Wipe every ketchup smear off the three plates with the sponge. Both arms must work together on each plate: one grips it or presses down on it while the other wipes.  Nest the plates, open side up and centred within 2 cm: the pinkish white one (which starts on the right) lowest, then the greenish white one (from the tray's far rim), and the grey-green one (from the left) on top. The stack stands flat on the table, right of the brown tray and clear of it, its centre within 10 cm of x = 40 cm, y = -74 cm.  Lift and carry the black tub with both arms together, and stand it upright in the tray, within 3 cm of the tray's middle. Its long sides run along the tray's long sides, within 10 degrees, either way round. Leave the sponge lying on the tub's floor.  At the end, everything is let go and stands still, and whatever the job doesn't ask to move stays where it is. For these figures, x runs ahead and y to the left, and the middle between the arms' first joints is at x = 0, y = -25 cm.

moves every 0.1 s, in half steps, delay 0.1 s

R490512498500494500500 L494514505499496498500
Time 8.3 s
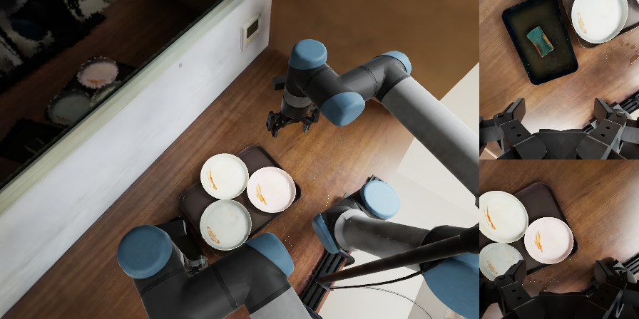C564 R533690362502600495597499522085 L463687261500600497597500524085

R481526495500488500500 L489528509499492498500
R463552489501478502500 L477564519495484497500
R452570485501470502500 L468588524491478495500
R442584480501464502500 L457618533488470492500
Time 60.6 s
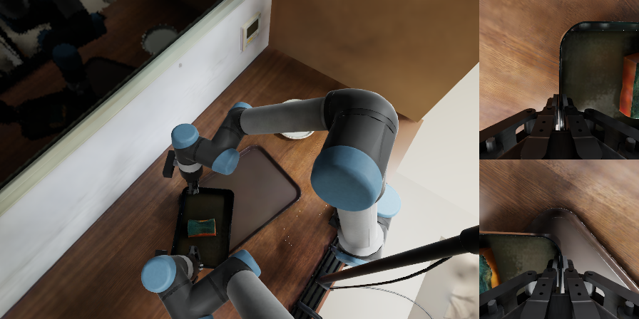C564 R462749340498598482513518598004 L466748276519597515513483598004

R608496572501546502496 L507502575499546498496
R610496568498546501496 L509502578499546498496
R609496564500546500496 L509502581499544498496
R608494559501544502496 L511502584499546498496
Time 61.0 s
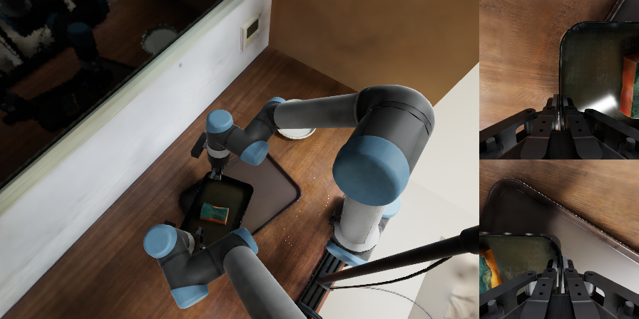C564 R482749353493598484541518590004 L468748290523597508541483590004

R606496558501546502496 L511502586500546500496
R607496552501544502496 L515502591500546500496
R604496549500546500496 L516502593500544500496
R592502541500540500496 L516508583499540498496
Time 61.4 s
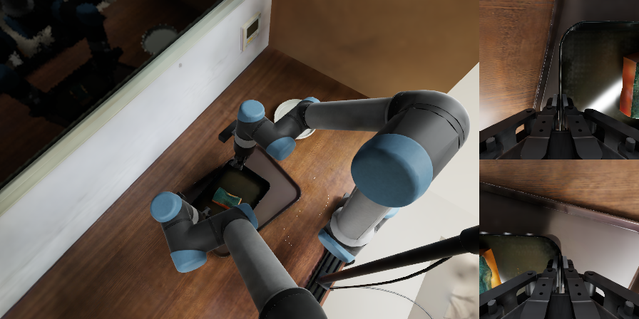C564 R502749363489599487564517575004 L470748306524597502564483575004

R581508532498536501496 L515514575499534498496
R552530520501522502496 L509534549499524498496
R533544512501514502496 L507552531500514500496
R510550502 L502556509500506500496
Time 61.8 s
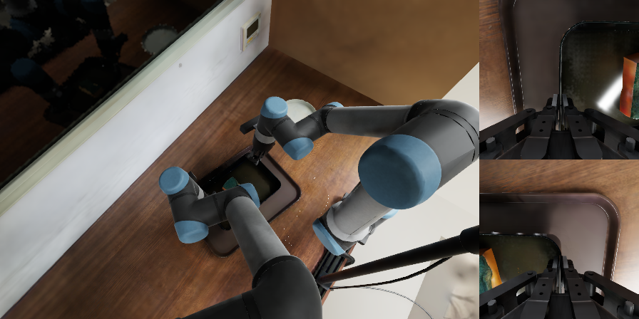C564 R513753368487599489576517563004 L472753317524597498576482563004

R506542501 L503548503
R499534498 L500536497
R500530497 L502534496
R500518497 L501522494
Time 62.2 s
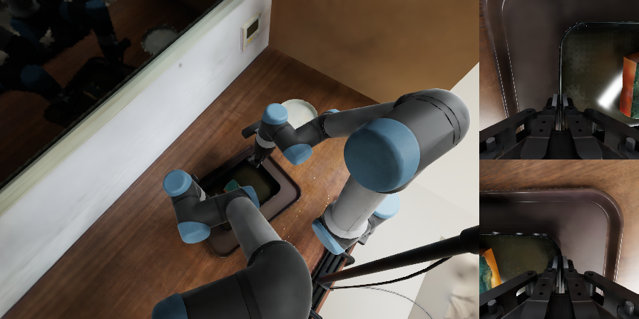C564 R513760368487599489576517562004 L472759318524597498576482562004

R500508497 L501512494
L500504497
L500504497
L500504497
L500504497
L500504497
L500504497
R499500498500500500530 L500504497497500500530
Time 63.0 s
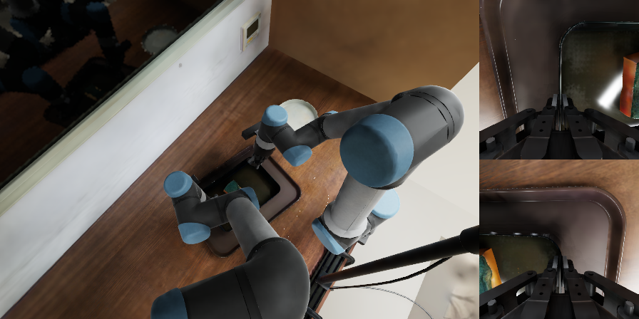C564 R513761368487599489576517562004 L472760318524597498576482562004

R499500498500500500530 L500504497497500500530
R499500498500500500530 L500504497499500498530
R500498500500500500518 L500502497499500498518
R503484500500500500507 L496486498500500500506
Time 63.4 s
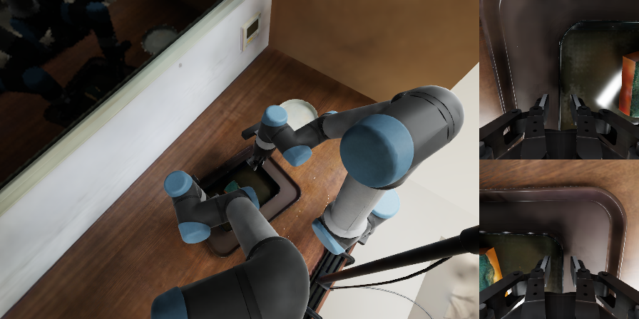C564 R513761368487599489576517562034 L472761318524597497576482562034

R505468503 L492470499
R506446508 L486448501
R506436511 L483438501
R507428512501500502540 L480428501500500500540
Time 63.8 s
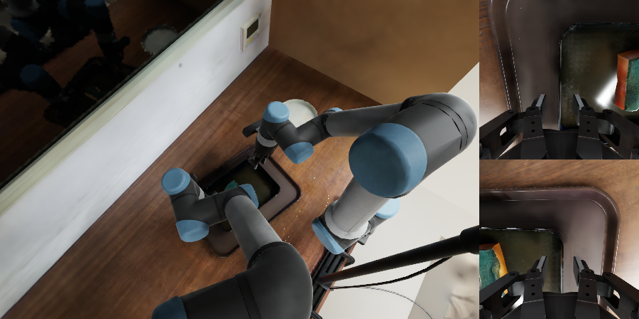C564 R515753368487599489576517562034 L471754318524597497576483562034

R509428511501500502540 L478426502500500500540
R509438511501500502540 L481438502500500500540
R505452509501500502537 L486452501503500500537
R502474509500500500527 L493474501503500500525
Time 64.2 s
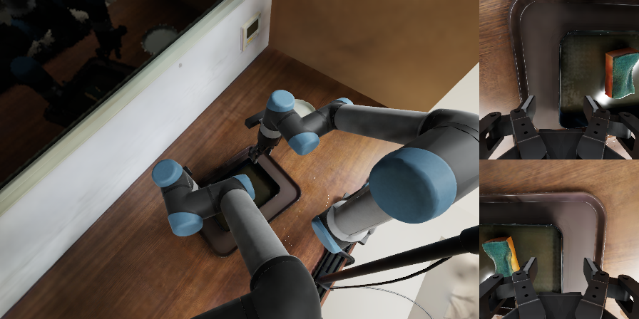C564 R516743369486598489576518562070 L468744318525597496576483562072

R499486506500500500515 L493484501503500500513
R501494504 L496494501
R500496503 L497494500
R500496503 L497496500
